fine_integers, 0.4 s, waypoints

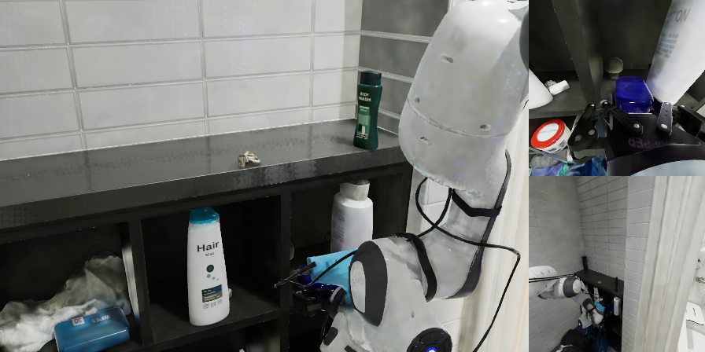R 687 -161 20, 82 -48 -31, -51 -86 0, 82. Camera 250 490 545, 62 -70 -36, -75 -66 -1
68653,-16107,1989,22375,-6090,16247,8233

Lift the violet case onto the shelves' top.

68630,-16099,1964,22370,-6077,16273,4300
